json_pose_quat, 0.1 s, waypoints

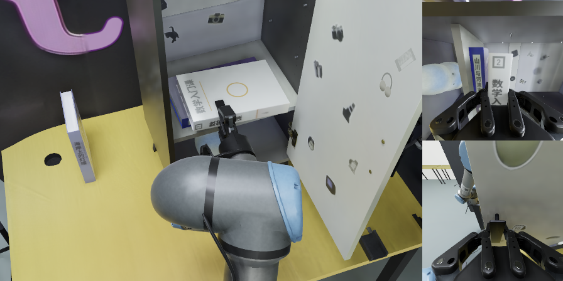R 268 -223 557, -2 82 -57, 100 3 0, 33. L 598 33 402, 100 -6 -1, 1 0 100, 37. Camera -190 322 1307, 60 -20 -77, -32 -95 0
{"right": {"position": [0.268, -0.223, 0.557], "rotation": [0.331, -0.618, -0.636, -0.324], "gripper": 0.033}, "left": {"position": [0.598, 0.033, 0.402], "rotation": [0.513, 0.516, 0.487, 0.484], "gripper": 0.037}}

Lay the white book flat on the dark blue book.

{"right": {"rotation": [0.332, -0.621, -0.632, -0.323], "gripper": 0.000}, "left": {"position": [0.603, 0.033, 0.397], "rotation": [0.512, 0.515, 0.488, 0.484], "gripper": 0.000}}
